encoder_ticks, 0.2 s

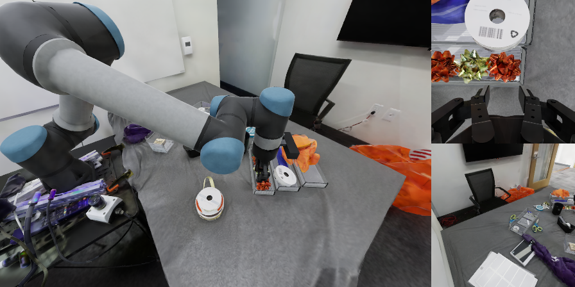R joints -228 -44 70 -116 -90 -8, 604 -475 92, 0 0 -100, -65 -76 0, 42. Camera 311 -657 537, 40 62 -67, 81 -58 -6
-549,1545,2844,734,1026,1961,42

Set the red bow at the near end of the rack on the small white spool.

-548,1555,2831,738,1025,1962,42
